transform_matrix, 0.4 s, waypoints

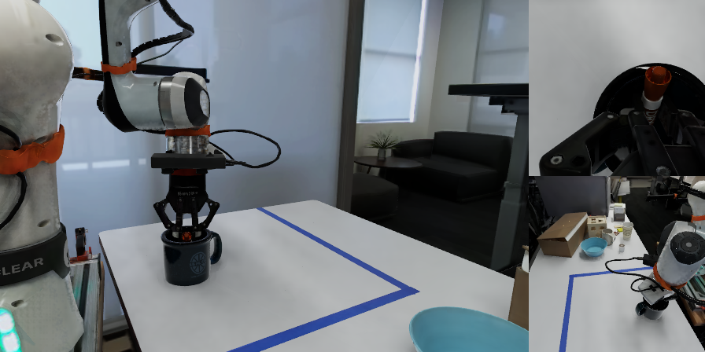R 247 221 76, -8 -28 -96, -97 26 0, 22. Camera 117 -469 370, 39 90 -21, 92 -39 3
matrix: -0.249 -0.965 -0.080 0.247 -0.923 0.262 -0.282 0.221 0.293 0.003 -0.956 0.076; gripper: 0.022

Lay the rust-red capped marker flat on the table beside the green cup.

matrix: -0.251 -0.965 -0.075 0.246 -0.924 0.262 -0.278 0.213 0.288 0.000 -0.958 0.099; gripper: 0.000
